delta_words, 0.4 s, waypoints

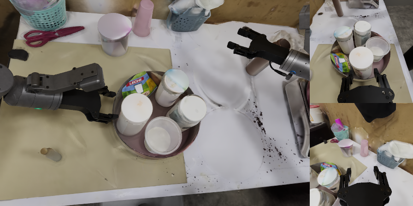R 336 414 401, -75 32 58, 61 -1 79, 62. L -5 502 196, 82 56 15, 18 0 -98, 55. Camera 695, 20 90 38, 98 -21 0

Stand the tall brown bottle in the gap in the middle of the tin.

R right 164 down 8 away 58 tipaway 1 cw 10 tipleft 1 open 6 L right 0 open 1
